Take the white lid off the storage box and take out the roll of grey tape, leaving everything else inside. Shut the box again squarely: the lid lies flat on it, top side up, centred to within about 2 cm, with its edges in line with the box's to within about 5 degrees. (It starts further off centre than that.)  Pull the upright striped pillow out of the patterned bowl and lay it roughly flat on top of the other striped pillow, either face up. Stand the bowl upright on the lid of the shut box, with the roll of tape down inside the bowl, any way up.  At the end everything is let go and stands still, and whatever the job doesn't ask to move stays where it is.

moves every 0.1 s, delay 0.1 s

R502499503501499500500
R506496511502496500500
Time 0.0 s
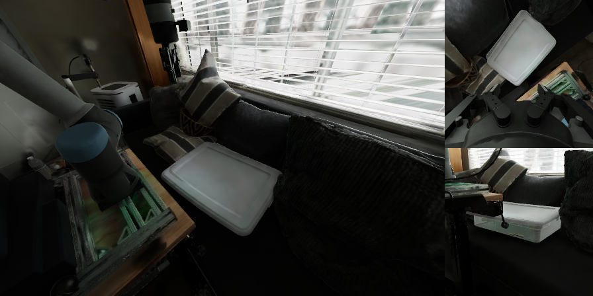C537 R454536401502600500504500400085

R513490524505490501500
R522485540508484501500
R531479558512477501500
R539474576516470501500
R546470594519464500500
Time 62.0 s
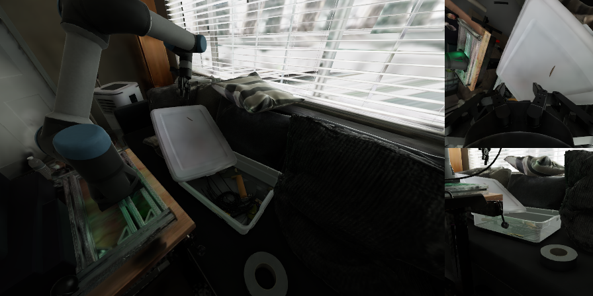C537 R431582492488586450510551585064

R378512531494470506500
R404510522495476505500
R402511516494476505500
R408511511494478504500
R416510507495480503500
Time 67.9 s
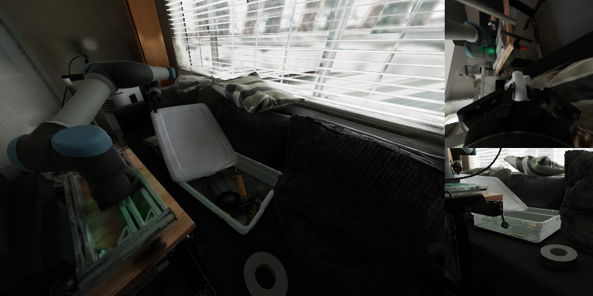C537 R379607497518545412475588540013

hold
R500498499503502495490
R500496499506505490490
R500494499509507486490
R500491500511508483490
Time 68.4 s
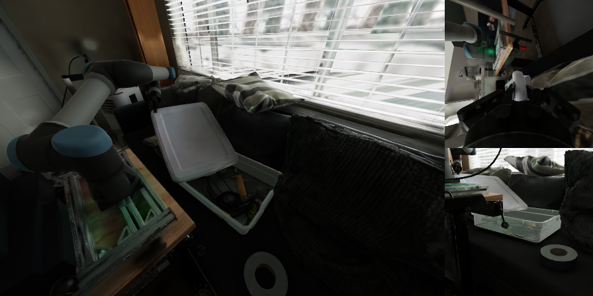C537 R379607497518546413479588542013

R500489500512509481490
R500488500513509480490
R500490500510507484490
R501492500507505489490
R501494500504503494490
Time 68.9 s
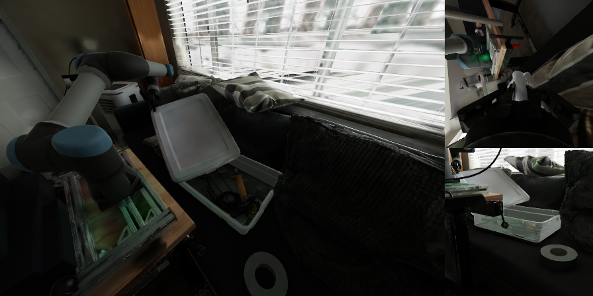C537 R379605497520551417499585552013

R501496500502502497490
R500496500
R500497500
R500497501
R501498501
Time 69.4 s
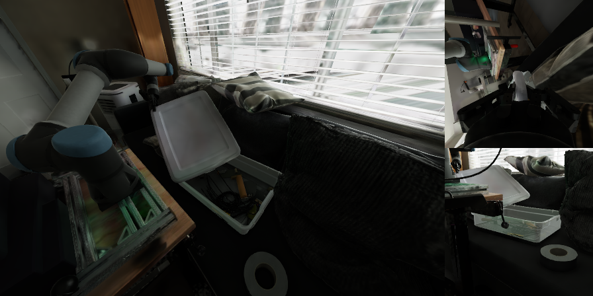C537 R379604497520553417503584554013

R501499500
R501499500
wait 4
R496503496499497501490
R493504491498495501490
R489506487498494501490
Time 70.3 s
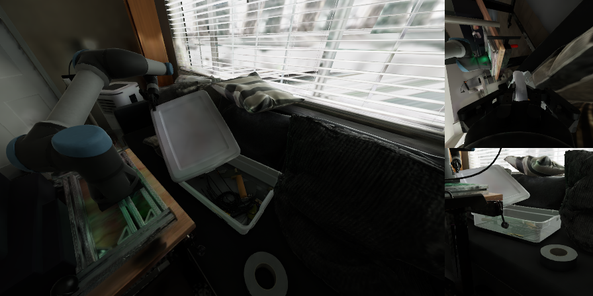C537 R379603497520553417503584554012

R487507484497493501490
R486508483497492501490
R485508482496492502490
R487507484496492502490
R487507483496492502490
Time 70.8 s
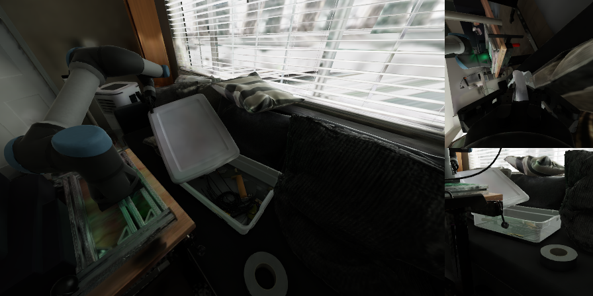C537 R376605493525551418498585552012

R487507483496492501490
R486508482496492501490
R486508482496492501490
R485508481496491501490
R485508481496491501490
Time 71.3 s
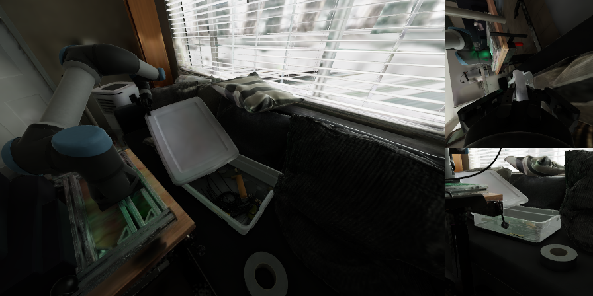C537 R371607488531548418493587548012

R487507482496492501490
R489506481496492501490
R491505480496493500490
R492504478496493500490
R492504477495493499490
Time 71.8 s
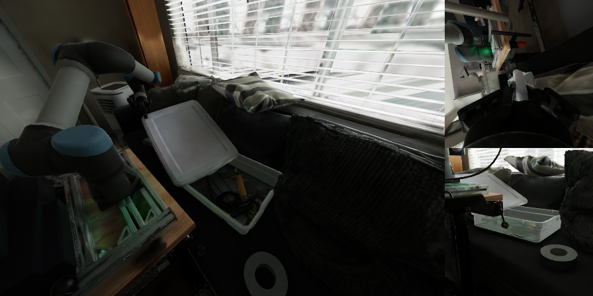C537 R368610482537546419488589544012

R493504476495493499490
R493503476495493499490
R493503476495493499490
R495503475495493498490
R497503475495493498490
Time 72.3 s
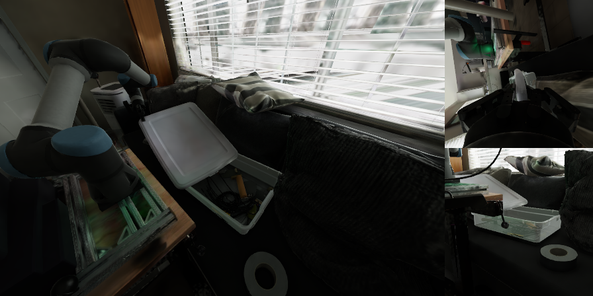C537 R366611476542542420485591540012

R499502475495494497490
R500502474495494497490
R501502474495494497490
R501502474495494497490
R501502474495494497490
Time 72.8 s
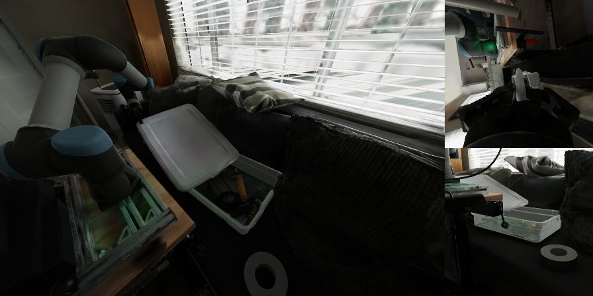C537 R365612468548537421485593534011

R501501480496496497490
R502502480497496497490
R503502480497496497490
R505503478497496497490
R505503476497496497490
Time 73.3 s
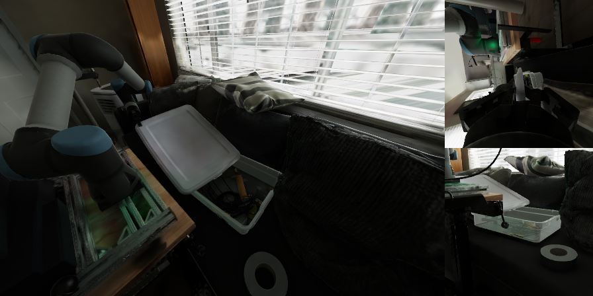C537 R366612462553533422486594530010

R506503476497496497490
R506503475497496497490
R506503475497496497490
R505503480497496498490
R505503480497496498490
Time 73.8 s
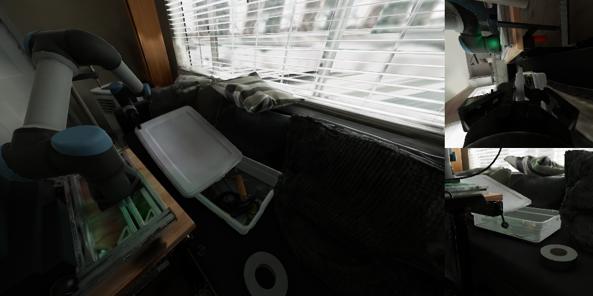C537 R367614455556529423487595527010

R505503480497496498490
R505503478497496497490
R505503477497496497490
R505503476497496497490
R506503476497496497490
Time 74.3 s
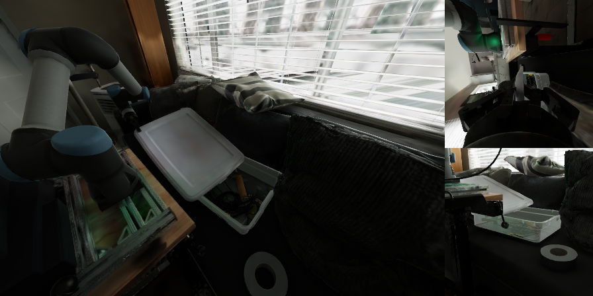C537 R369615449560526424488596524010

R506503475497496497490
R505502480497497498490
R506502480498497498490
R507503481498497498490
R509503480498497498490
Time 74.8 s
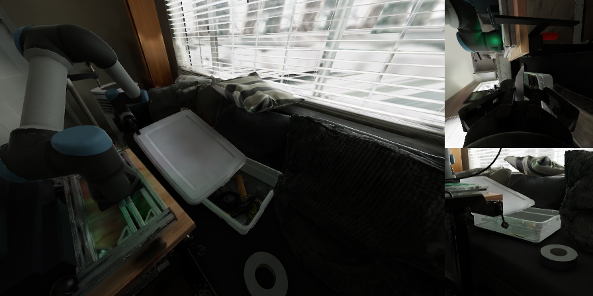C537 R371616443563523426489597521010

R510504479498497498490
R511504478498497498490
R512504478498497498490
R512504477498497498490
R510503482499498498490
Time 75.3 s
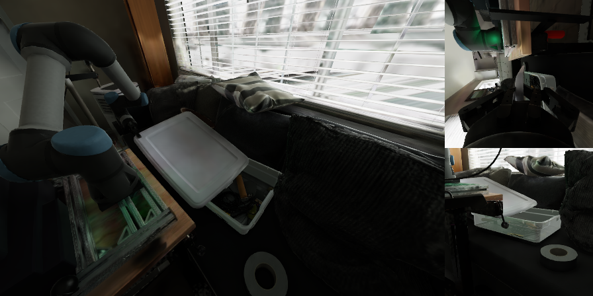C537 R373617437565521427490598520010

R511503483
R512503483499499498490
R513503482
R515504481499499498490
R515504481
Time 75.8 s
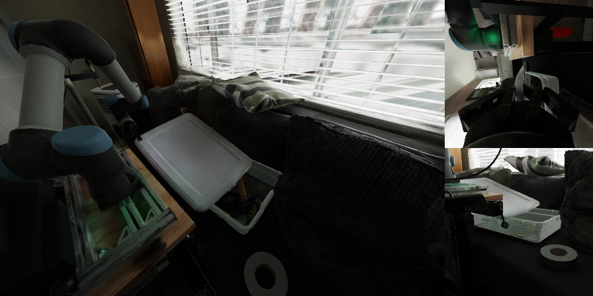C537 R377618432566520428491598519010

R516504481499498498490
R515504482
R513503484
R512504486
R512504487498499499490
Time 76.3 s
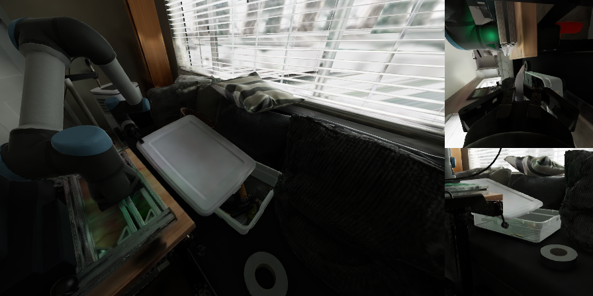C537 R381620426568519429492598518010

R511504488
R511504489
R510503490
R510503491
R509503491
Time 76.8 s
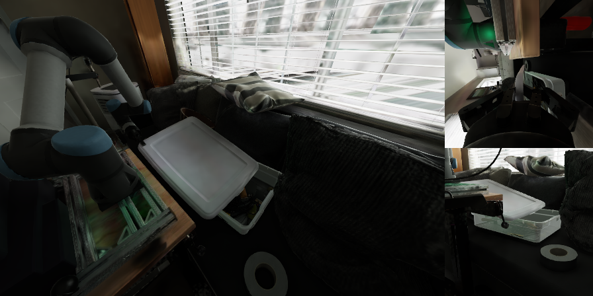C537 R384621423568518429493598517010

R508502492499499499490
R507502493
R506502494
R506502494
R506501495
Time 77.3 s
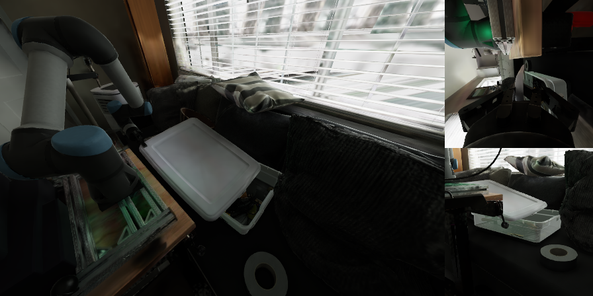C537 R386622421569517429493598517010

R505501495
R505501495499500499490
R504501496
R504501496
R504501496
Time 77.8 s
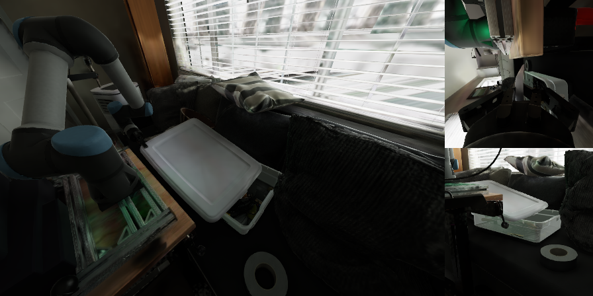C537 R387623420569517429493598517010

R504501496
R504501495
R503501495
R503501495
R503501496
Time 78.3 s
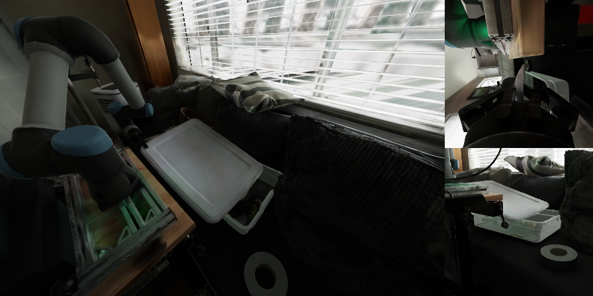C537 R388623419569517429493598517010

R504501496
R504501496499500499490
R503501497
R502500498
R501500498
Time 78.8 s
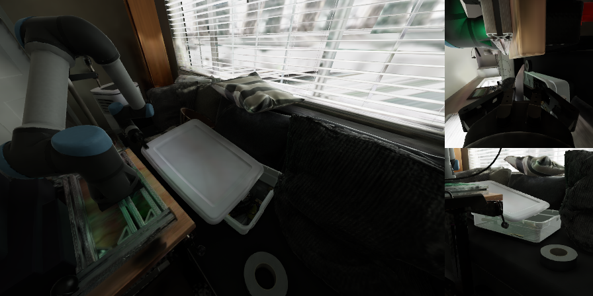C537 R389623418569516429493598517010

R501500498
R501500498
R501500498
hold
hold
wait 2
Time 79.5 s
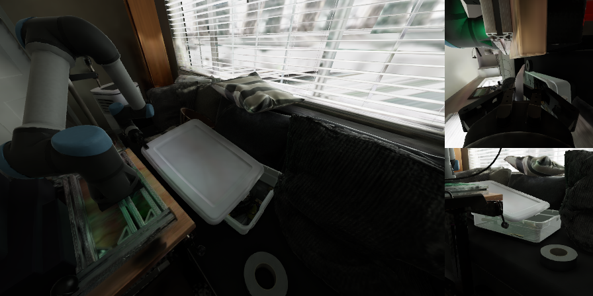C537 R389623418569515429494599516010

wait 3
R499506500500499499490
R498512499
R497518499
R496521499500499498490
R496523499
R495524499500498498490
R496522500
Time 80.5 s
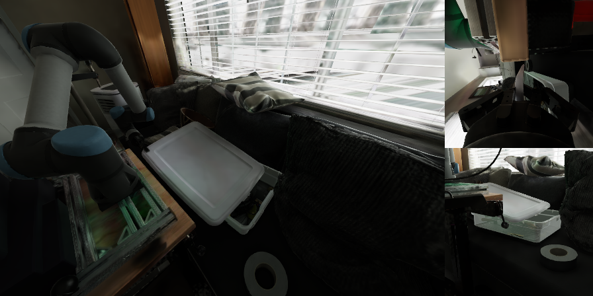C537 R389628417570514429496599515010

R496522499
R497522499499498499490
R497523499
R497524498
R497525498499498501490
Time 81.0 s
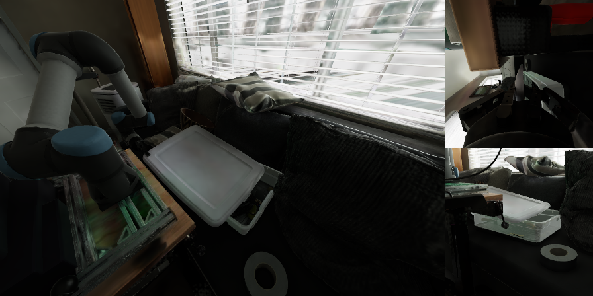C537 R388635416571512430497599514010

R497525498
R497522498
R498522498499498502490
R500522497499498504490
R501523496499498505490
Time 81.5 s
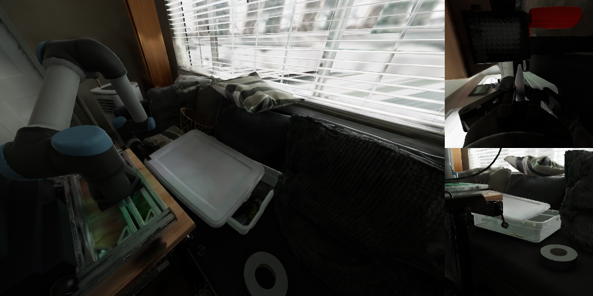C537 R387642415572512431496599512010

R501524495498498506490
R502524494498498507490
R502525494498498507490
R502522494498498506490
R501516496499499505526
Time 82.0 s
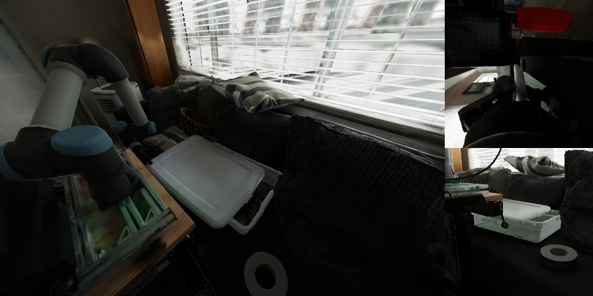C537 R388648413572515432489599510011

R500511498499499503525
R500506500500499502525
R500504501500500501524
R500502501500500501516
hold
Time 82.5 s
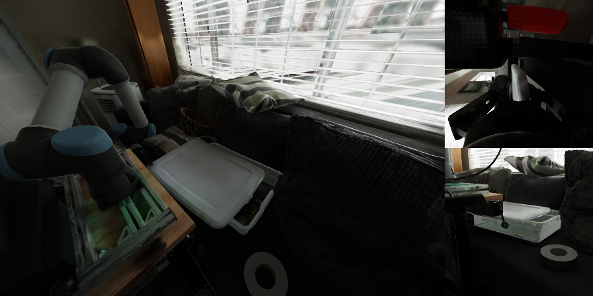C537 R388652412572516433486599509036

hold
hold
hold
hold
hold
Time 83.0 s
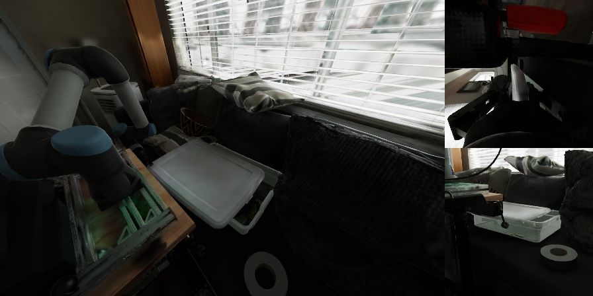C537 R388652413572517433486599509036

hold
R500507500505500504510
R499513500509500509510
R499515500511500511510
R495514504510500511516
R491511508509500510507
R487509512508500508506
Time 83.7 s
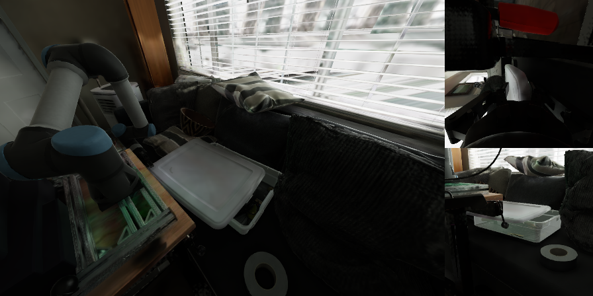C537 R388656413570527434478596516046

R484508514507500507506
R486505512505500505500
R485503512504503504495
R483500512504506503495
R481499512504508502495
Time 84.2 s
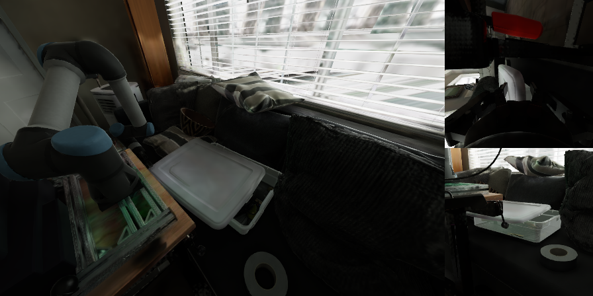C537 R384658416568536435472593522052

R481498512504509502490
R482497509505514502493
R483496505507520502493
R484496502508525503486
R484496501509528503490
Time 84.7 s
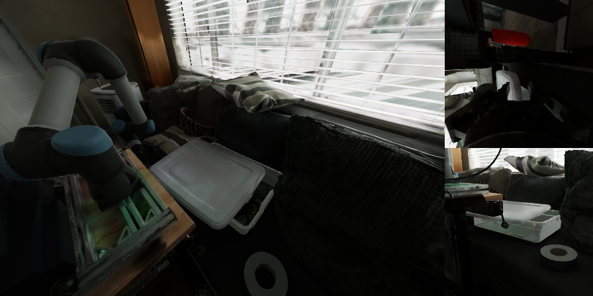C537 R379658418558540429473592530041

R485496500510530503485
R485496500510530503486
R489496500508523502492
R489496500507522502486
R490496500507521502492
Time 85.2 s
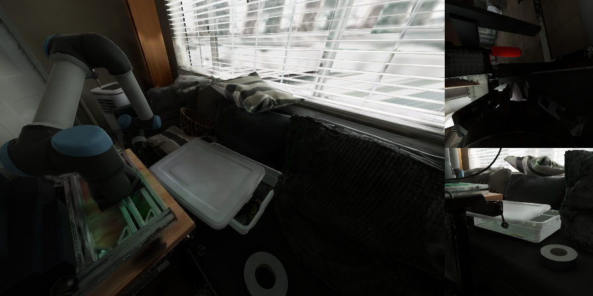C537 R374658418535548420481587545026

R491496499506519502493
R493499499508517503484
R494501499510514503491
R496503499511512503492
R497504499510509502492
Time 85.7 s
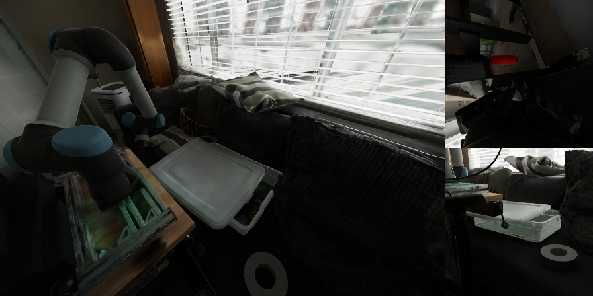C537 R372657417518555418488583554014

R499504499509506502490
R500504499508504501490
R501504500507502501490
R501503500507501501490
R501503500506501501500
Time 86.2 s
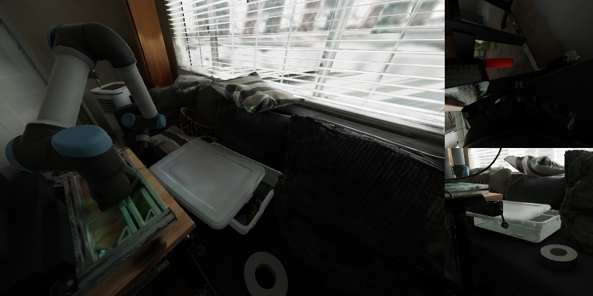C537 R372659417512563423490578562002

R501502500506500501500
R501502500505500500500
R501502500505500500499
R501502500505500500499
R501502500505500501499
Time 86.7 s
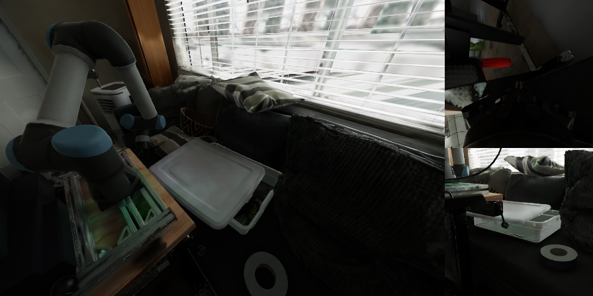C537 R372661417511567426490574566001

R501502500505500501499
R502502500505500501499
R502503500505500501499
R501502500504500500499
R501501500503500500499
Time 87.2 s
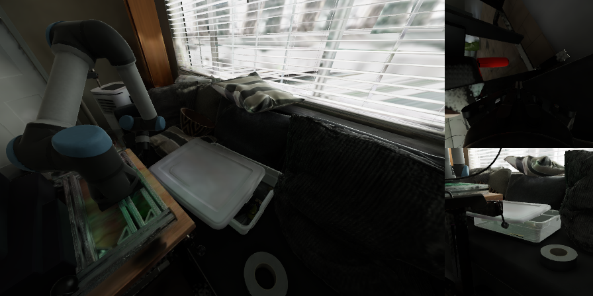C537 R372662416510570430490571569001

hold
hold
hold
R500498501
R500498501
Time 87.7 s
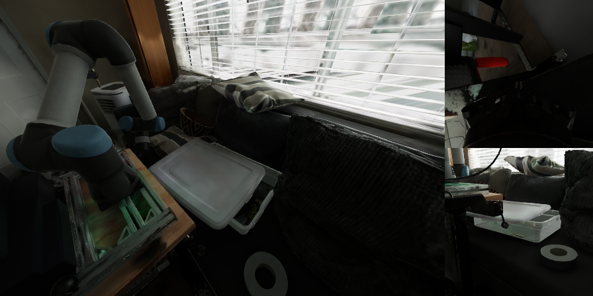C537 R372662416510572431490570571001

hold
hold
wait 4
R506501499
R512501499
R517501499
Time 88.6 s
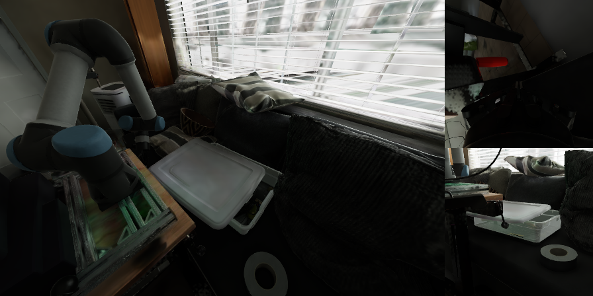C537 R373662417510572431490570571001

R521501499
R523500499
R524500499
R524500499
R525500499
